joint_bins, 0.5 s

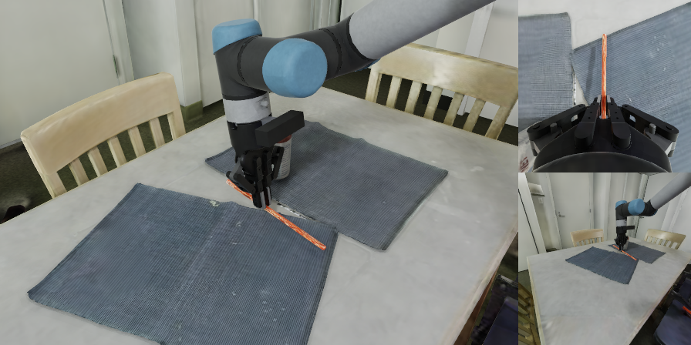R joints -192 -61 97 -116 -92 169, 589 2 72, -18 0 -98, 1 100 0, 8. Camera 174 501 556, 54 -64 -55, -76 -65 0

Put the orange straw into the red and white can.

111 92 165 58 149 114 0
